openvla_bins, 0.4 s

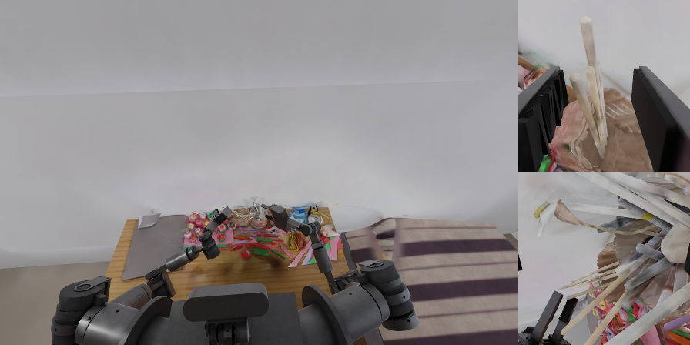R 41 241 1298, -71 -20 68, 29 79 54, 90. L -205 240 1294, 19 -24 95, 70 -64 -30, 35. Camera 1285, 0 -66 -75

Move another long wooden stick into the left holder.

128 128 128 128 128 128 240 143 140 90 128 130 137 86
